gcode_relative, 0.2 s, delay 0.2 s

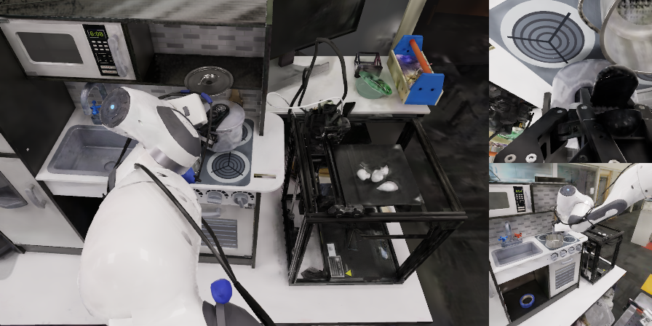R 708 70 612, 56 -31 -77, 49 87 0, 31. Camera 94 -45 1249, 64 1 -77, 3 -100 1

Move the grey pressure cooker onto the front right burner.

G91 G1 X-17.1 Y-9.8 Z-2.8 A0.0 B0.1 C3.0 S0.0
